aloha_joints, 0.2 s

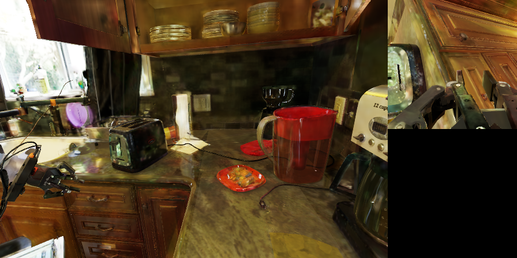R joints -9 -51 109 -150 -12 146 18, 173 374 222, 82 -16 -56, -57 -9 -81, 27. Camera 214 -393 606, 51 81 -29, 83 -55 -6
[-0.165, -0.882, 1.902, -2.625, -0.216, 2.553, 0.317, 0.32]

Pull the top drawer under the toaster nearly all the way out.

[-0.282, -1.016, 2.036, -2.541, -0.237, 2.630, 0.340, 0.32]
